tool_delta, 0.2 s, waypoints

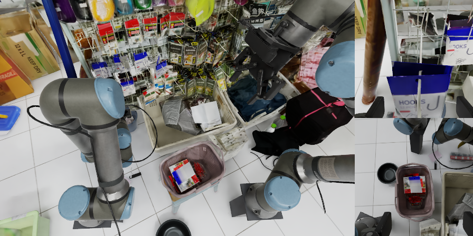R 188 441 352, -40 90 -18, -41 0 91, 87. L -325 904 576, -34 50 79, 92 0 39, 87. Camera 1367, 1 86 51, 100 -1 0

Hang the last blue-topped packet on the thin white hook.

R500500500500500500501 L500500500500500500501
